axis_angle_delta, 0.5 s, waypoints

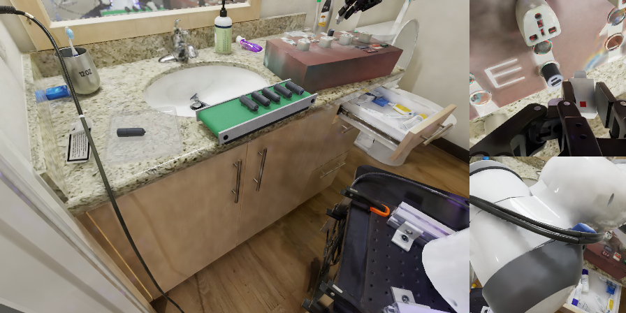R 652 379 177, 13 50 -85, -58 74 34, 23. Camera -309 314 354, 65 30 -70, 45 -89 4

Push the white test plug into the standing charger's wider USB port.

position: 2.0 1.2 -0.8; rotation: -0.02 -0.73 0.69 21.5; gripper: 0.0
